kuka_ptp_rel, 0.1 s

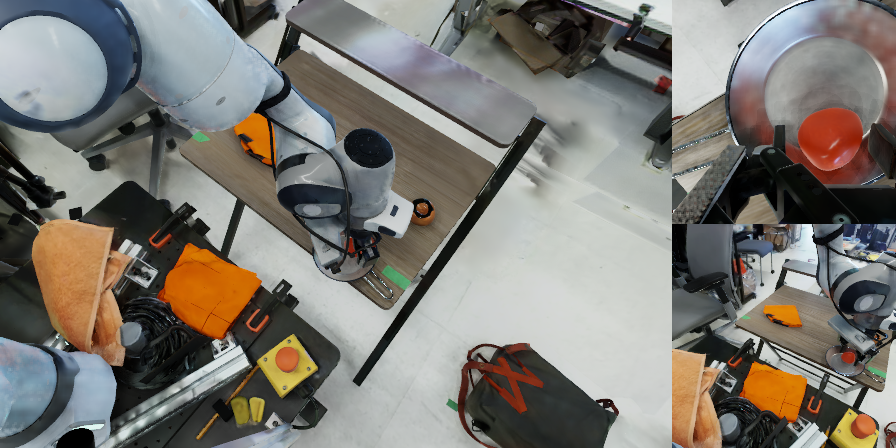R joints 13 45 -25 -119 43 155 -17, 533 -150 22, 0 0 -100, 47 89 0, 64. Camera 224 -349 850, 35 29 -89, 65 -76 1

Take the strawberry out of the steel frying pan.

PTP_REL {A1 -0.19, A2 0.09, A3 0.14, A4 0.14, A5 0.09, A6 0.02, A7 -0.19}
GRIP(60.2)
